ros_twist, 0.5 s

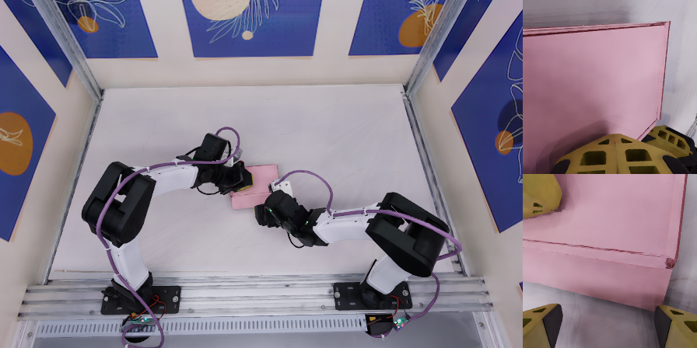R 256 -45 28, 63 34 -70, 28 -94 -20, 65. L 322 15 53, 13 -71 -69, 1 -69 72, 0. Camera -179 -11 955, 51 -1 -86, -2 -100 0

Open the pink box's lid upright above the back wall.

right_twist: {linear: {x: 0.000, y: -0.002, z: 0.000}, angular: {x: 0.01, y: -0.01, z: 0.00}}
right_gripper: {position: 0.064}
left_twist: {linear: {x: 0.000, y: 0.000, z: 0.000}, angular: {x: 0.00, y: 0.00, z: 0.00}}
left_gripper: {position: 0.000}
